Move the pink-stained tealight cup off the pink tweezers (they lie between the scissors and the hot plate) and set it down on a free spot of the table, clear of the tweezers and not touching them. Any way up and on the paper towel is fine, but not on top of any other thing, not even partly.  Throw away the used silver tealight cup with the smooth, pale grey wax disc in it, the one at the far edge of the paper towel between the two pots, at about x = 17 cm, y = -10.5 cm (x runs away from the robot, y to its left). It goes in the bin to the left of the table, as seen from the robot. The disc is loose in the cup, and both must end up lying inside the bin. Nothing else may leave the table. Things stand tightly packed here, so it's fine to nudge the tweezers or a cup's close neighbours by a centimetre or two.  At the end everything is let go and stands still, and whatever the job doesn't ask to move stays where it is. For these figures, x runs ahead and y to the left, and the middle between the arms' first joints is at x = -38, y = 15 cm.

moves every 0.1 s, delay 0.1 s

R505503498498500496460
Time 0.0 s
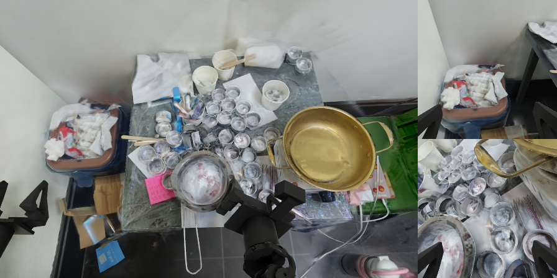C567 R517628277501561579585541468090e499622130 L395624281503532595600501497089e396618121

R511505495495500492460
R519510492492499486460e539500499 L502499500
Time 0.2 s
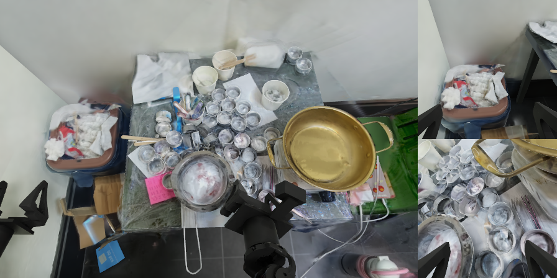C567 R519629275504564577586537465055e501622130 L395624281503532595600501497089e396618121

R522511491491499483468e551499499 L502499500
R524511491491498482483e552498500
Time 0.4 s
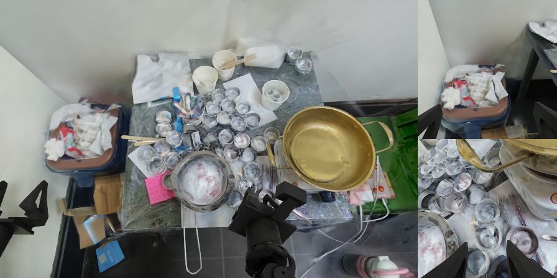C567 R521631274509567574588529464033e505622130 L395624281503532595600501497089e396618121

R525510491491498483495
R516507494493498489500
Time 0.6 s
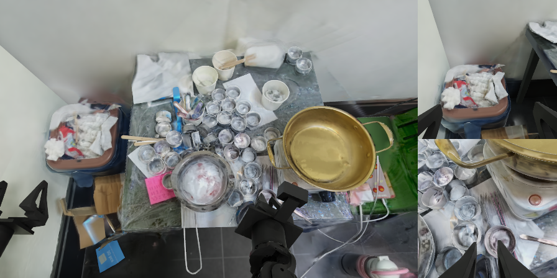C567 R528634271518571568592512463021e515622130 L395624281503532595600501497089e396618121

R509505496496499492500
R506503498497499494500e519498501
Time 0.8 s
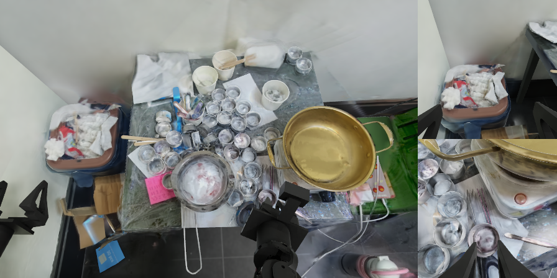C567 R529635271521572566593506463021e518622130 L395624281503532595600501497089e396618121

R505503498497499496500e520498501
R506501499499499497500
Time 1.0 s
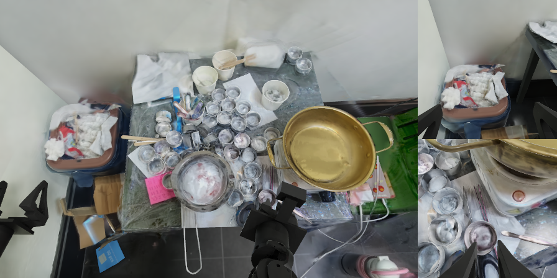C567 R530636270523574564593503463021e520622130 L395624281503532595600501497089e396618121

R504499500500500497500
hold
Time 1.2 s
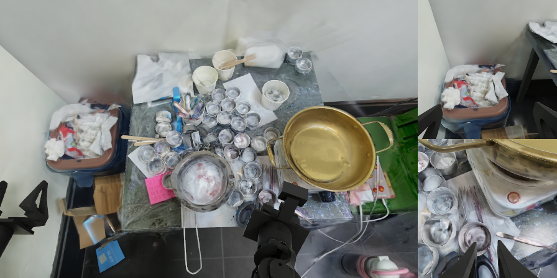C567 R531636270524573564593501463021e522622130 L395624281503532595600501497089e396618121

hold
hold
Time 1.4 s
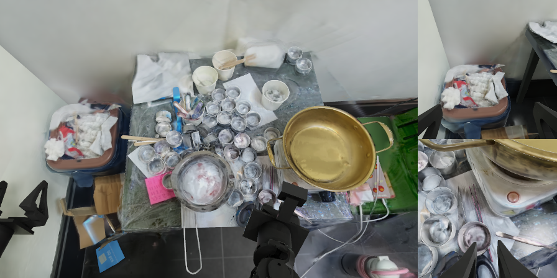C567 R531636270525573563593500463021e522622130 L395624281503532595600501497089e396618121

hold
R502506504
R502511508
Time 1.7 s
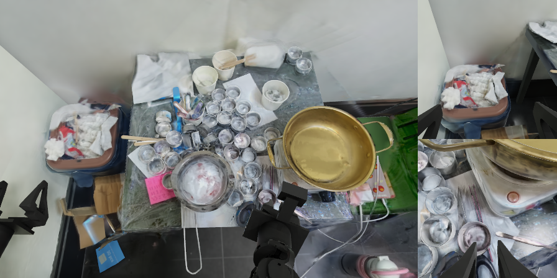C567 R531636270525573563593500463021e522622130 L395624281503532595600501497089e396618121

R502513510
R503509510
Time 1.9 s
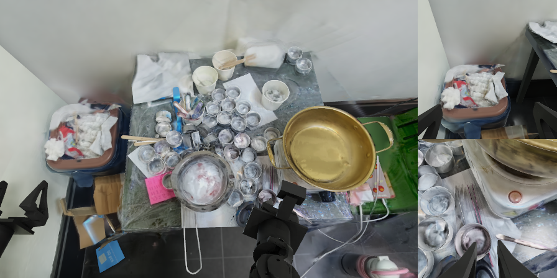C567 R532640272525573563593500463021e523622131 L395624281503532595600501497089e396618121

R503506508e512500507
R502505506e513499506
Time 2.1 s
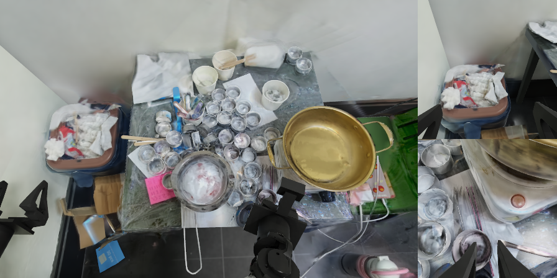C567 R532641273525573563593500463021e525622133 L395624281503532595600501497089e396618121

R502503504
R502502504
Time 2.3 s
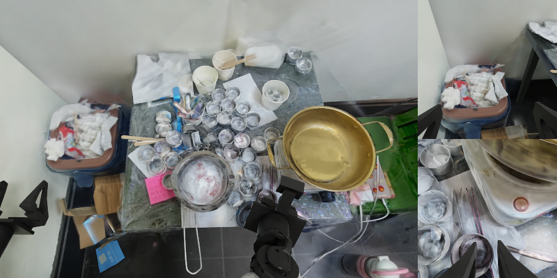C567 R533642274526573563593500463021e526622133 L395624281503532595600501497089e396618121

R500501502500499501495
R500500501500499501495
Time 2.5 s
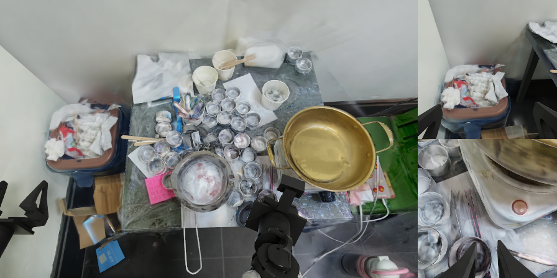C567 R533642274525573563593500463019e527622134 L395624281503532595600501497089e396618121

R500500501500500500492
R500499501500500500493
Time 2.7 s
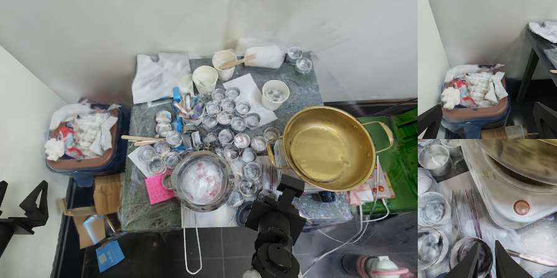C567 R533642274525573563593500463014e527622134 L395624281503532595600501497089e396618121

R500500500500500500494
R500500500500500500495
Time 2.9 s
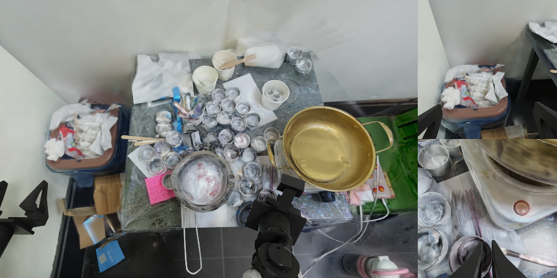C567 R533642275525573563593500463008e527622134 L395624281503532595600501497089e396618121

R500500500500500500495
R500500500500500500495
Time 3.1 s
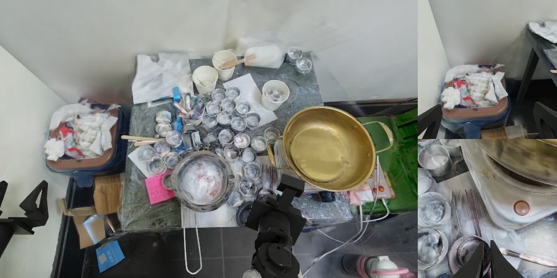C567 R533642275525573563593500463007e527622134 L395624281503532595600501497089e396618121

R500499500500500500495
R500500500500500500495
R500492500500500500506
R500484500
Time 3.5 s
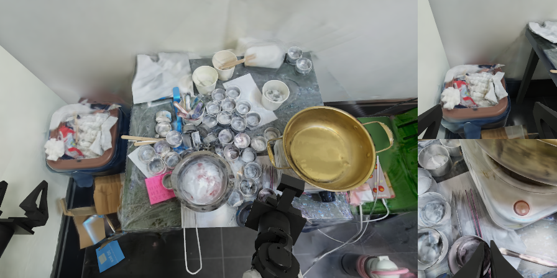C567 R533642274525573563593500464007e527622134 L395624281503532595600501497089e396618121

R498476497503497499500
R497472494506495499500
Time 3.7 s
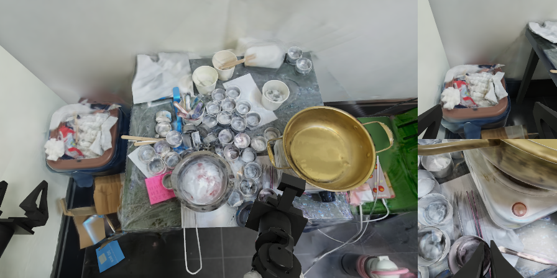C567 R532639274525573564593500464007e528622134 L395624281503532595600501497089e396618121

R497479491505494498500
R499489490504495498500e532487487
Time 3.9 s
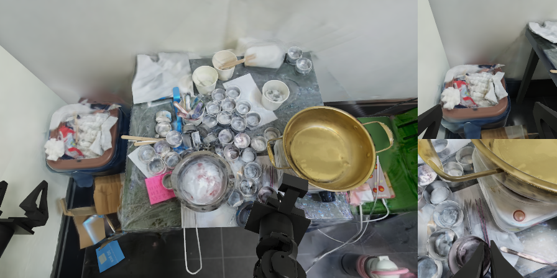C567 R531632273522569569595501469007e531620132 L395624281503532595600501497089e396618121

R500494494503497498500e528489492
R500496495501498498500
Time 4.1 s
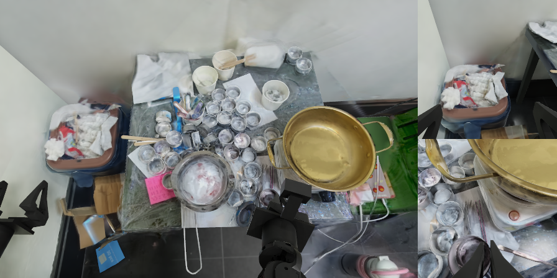C567 R532631272521567571596500471007e536618129 L395624281503532595600501497089e396618121

R500497498
R498499499
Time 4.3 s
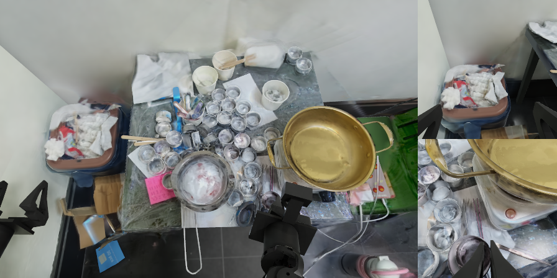C567 R532630271522567571596499471007e539617129 L395624281503532595600501497089e396618121

hold
hold
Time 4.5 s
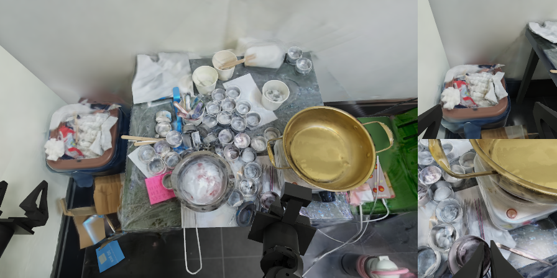C567 R532630271522567571596499471007e539617129 L395624281503532595600501497089e396618121

R488497499501496500500
R477495497501493500500
R456490495502487500500
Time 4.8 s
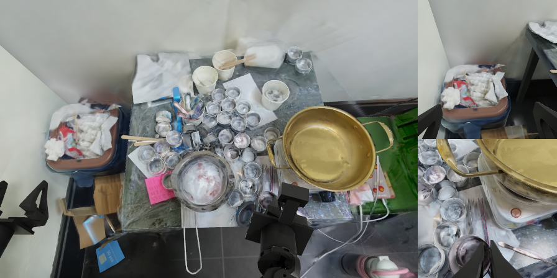C567 R526629271517567572597501476007e539617129 L395624281503532595600501497089e396618121

R445487494503483499500
R432488495503480500500e525495515
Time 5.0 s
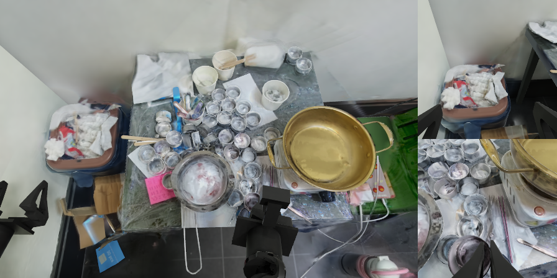C567 R515628270509566575599501487007e542616129 L395624281503532595600501497089e396618121

R433490497502481499500e522499526
R434492502500482498500
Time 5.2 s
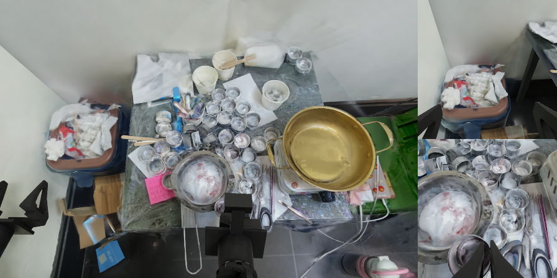C567 R500627269498565576600501502007e546616133 L395624281503532595600501497089e396618121

R433495504499482498500
R431498506498483499500
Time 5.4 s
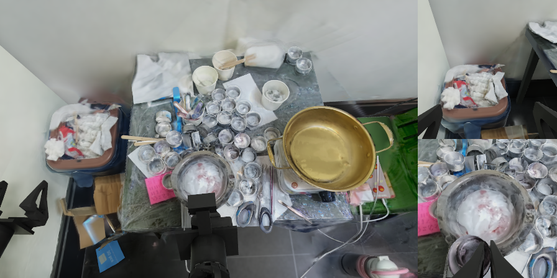C567 R489626269491566575599500512007e547617137 L395624281503532595600501497089e396618121

R432502506498483499500e493510549
R442512506497486499500e498506547
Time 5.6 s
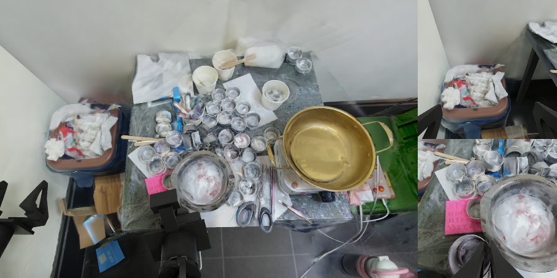C567 R475627269482568572597500524007e545619145 L395624281503532595600501497089e396618121

R450523505496487498500e500503545
R470531507496492497500
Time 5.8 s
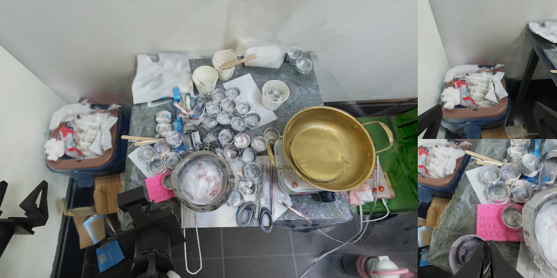C567 R460631270474570566593501536007e544620155 L395624281503532595600501497089e396618121

R483531506497495497500
R493525503498498498500e510496518
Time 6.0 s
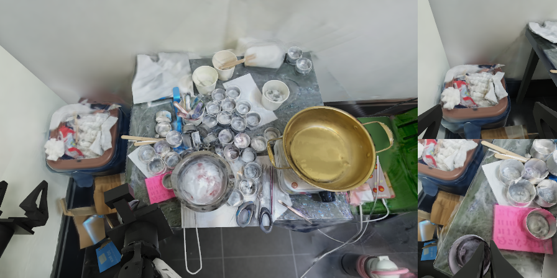C567 R457636271473572564592501539007e544621159 L395624281503532595600501497089e396618121

R496519500e515494517
R504510504
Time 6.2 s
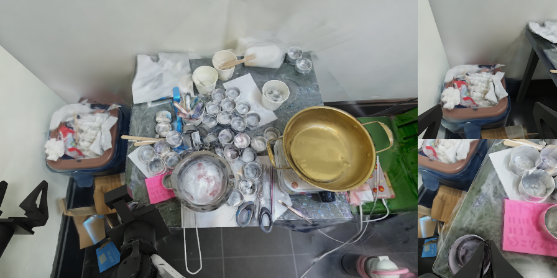C567 R453642269470574561591503541007e546620162 L395624281503532595600501497089e396618121

R507505507
R503503503500500499514
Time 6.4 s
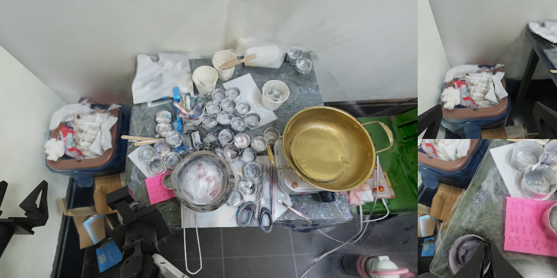C567 R454643270472573562591501540007e548619163 L395624281503532595600501497089e396618121

R502501501500500500510e506497506
R501500501500500500505e506497506
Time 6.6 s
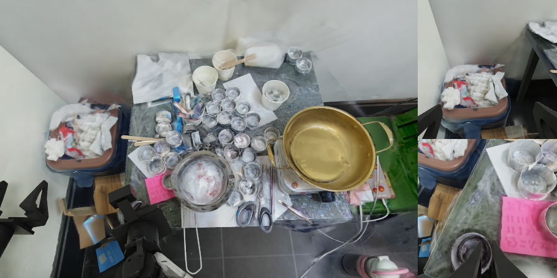C567 R455643271472573562592501540017e549619164 L395624281503532595600501497089e396618121

R502500501
R502500502
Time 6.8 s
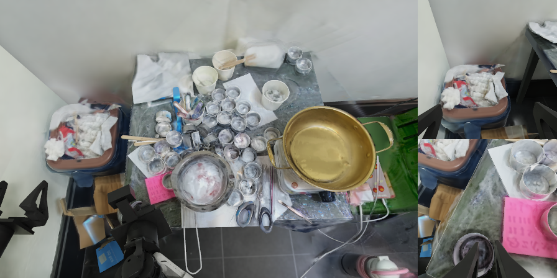C567 R455643271472573562591501540016e549618165 L395624281503532595600501497089e396618121

hold
hold
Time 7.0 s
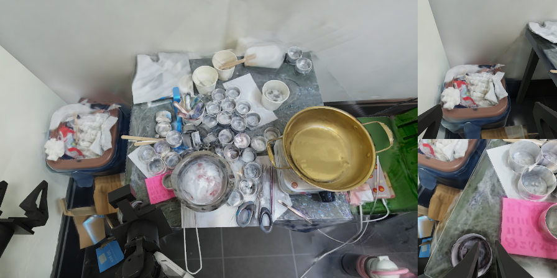C567 R455643271472573562592501540016e550618165 L395624281503532595600501497089e396618121

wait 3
R502491499501500500500 L509499506500501500460
R502482497502500501500 L518498511500503500460
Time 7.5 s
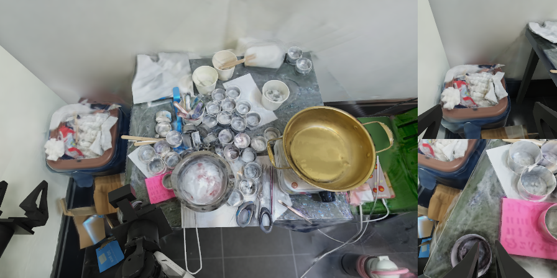C567 R455643271472573563592500540016e550618165 L396624281503532595600501497082e396618122

R514468493504502502500 L535494523500506500460
R526459492506505503500e526488489 L545491532501507500460
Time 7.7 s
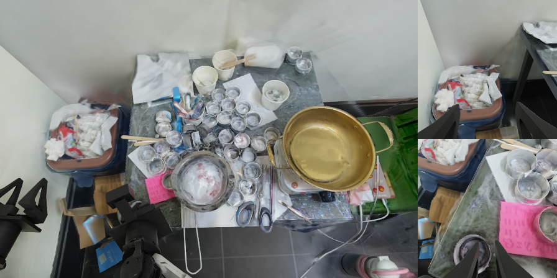C567 R457636271472570565592500539016e552617164 L403624284506533594600500493039e397620126

R543463488507509503500e537481478 L554488538502508500475
R553467488508510502500 L555488540501508500491e500514548
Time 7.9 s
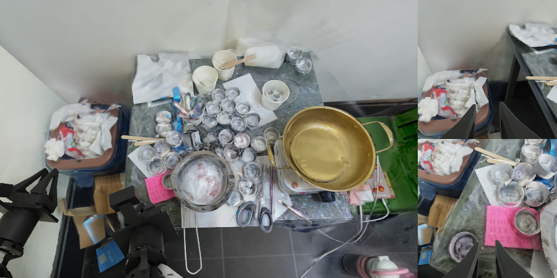C567 R464627269474566570594501534016e558614160 L415622291513532594599500486012e398622133

R561480483506512501500 L557489539500510500500e498513550
R561490478505512501500 L559488537501512501500
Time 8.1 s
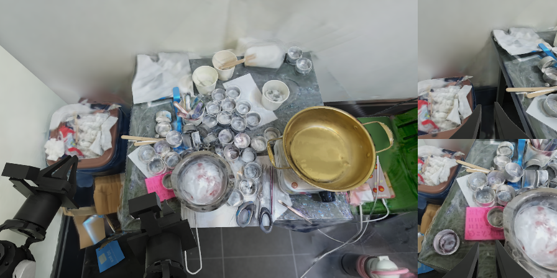C567 R476621267480561576597500525016e565610154 L428621297520533592598499480012e399625142

R563498476504513501500e529470443 L559489532500513502500
R566500476504514500500e523469437 L562491527499515502500
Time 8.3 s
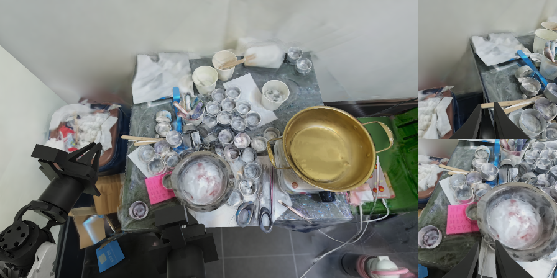C567 R484621265484560579598500520016e570606148 L437620302525533591596500473012e400626149

R564500476504515501500e516470436 L567492521498518502500
R564500474504514501500e514468435 L565493518497519503500
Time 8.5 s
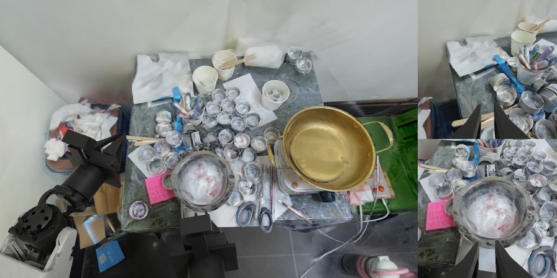C567 R494620262491558581599500511016e573602139 L455618306539535585591500459012e401627160

R558500477503513501500e509471441 L564493513497520504500
R551500479503511500500e504475446 L564493511497521504500
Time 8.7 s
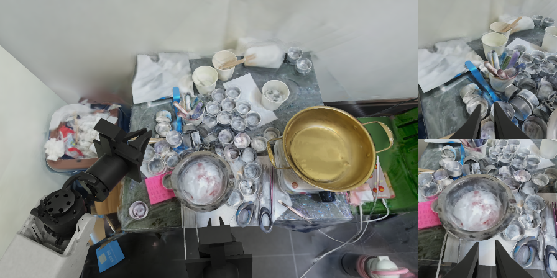C567 R500620260494557582600500507016e574599134 L466618307547538580586500449012e401627167

R538501482502508500500e498482454 L561495508497524505500
R526502485501506500500e493489463 L558497509497526506500
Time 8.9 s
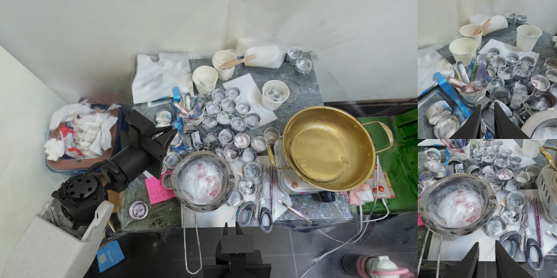C567 R507620258499555584600500501016e574596127 L480617307559541570576500435012e400626177

R513502490500503501500e489497475 L547500508498527508500e476484570
R500502494 L540503508498529510500e473478574
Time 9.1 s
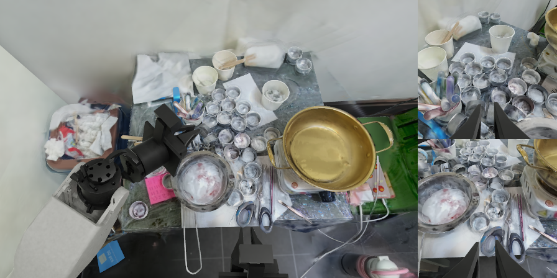C567 R513621255503555584600499497016e572594120 L493617307570545556562501421012e398624190

R497500498 L532506506499532511500e469472577
L527508506499535512500e471465580
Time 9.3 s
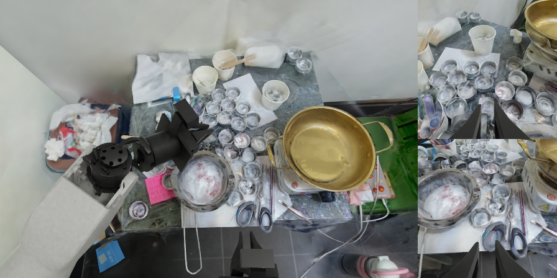C567 R512621254502555584600501497016e571594118 L499618306576549544549503413012e394621200

Re486507490 L521509506500537513500e472459581
Re483508489 L516510506501539514500e477453582
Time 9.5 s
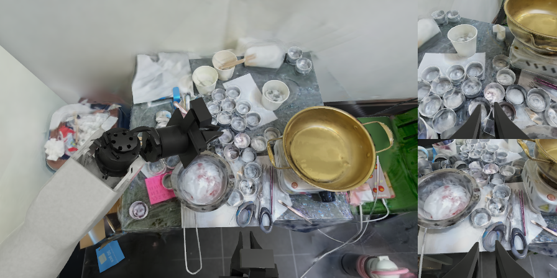C567 R512620255502554584600499498016e569595118 L504620306579552530533504406012e392617209

L510511506501541515500e483450580
R498502498 L506513506501543516500e490447578
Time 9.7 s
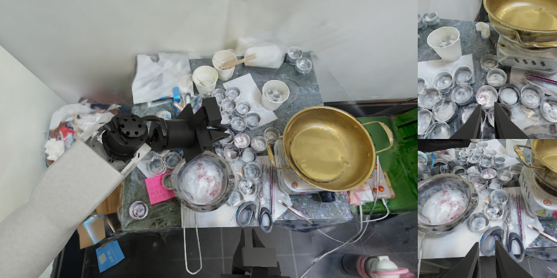C567 R512620255502554584600501497016e568596117 L507621305581556517517505402012e390612218

L501514506502545517500e498444575
Re487506492 L498515506503546518500e508442573
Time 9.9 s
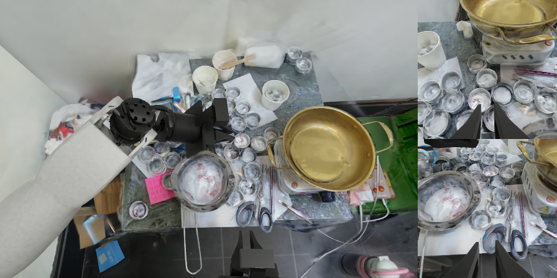C567 R512621254502554584600500497016e567596116 L509623304580560502498506400012e390607227

Re485507491 L496515506503547518500e519439570
L495514507503547518500e531440565
